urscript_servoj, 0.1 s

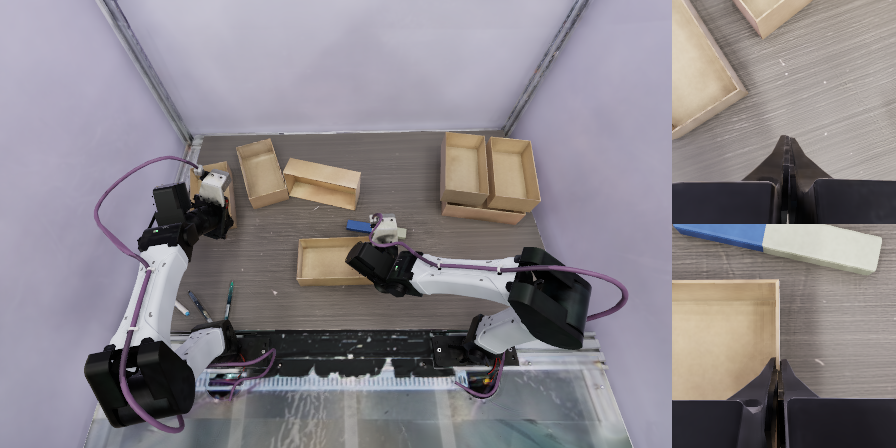R joints 60 87 44 -19 43 48, 233 -84 55, 76 -3 -65, 0 -100 4, 2. L joints 11 62 47 -30 22 21, 298 305 155, 71 -25 -65, -33 -94 0, 0. Camera -113 16 856, 49 2 -87, 0 -100 -3
servoj([1.0508, 1.5098, 0.7614, -0.3336, 0.7543, 0.8439]) # right
rq_move(248) # right
servoj([0.1844, 1.0787, 0.8152, -0.5164, 0.3884, 0.3592]) # left
rq_move(255) # left

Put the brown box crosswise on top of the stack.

servoj([0.9868, 1.3528, 0.8972, -0.5963, 0.6617, 0.7196]) # right
rq_move(255) # right
